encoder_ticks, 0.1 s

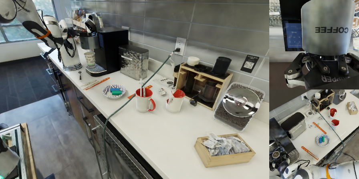R joints 27 24 22 -97 -116 128 121, 662 495 308, 99 5 -15, -5 100 0, 60. Camera 242 -586 515, 53 65 -54, 78 -63 1
2359,2319,2300,941,732,3500,3422,60

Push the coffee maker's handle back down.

2359,2314,2301,936,734,3500,3422,60
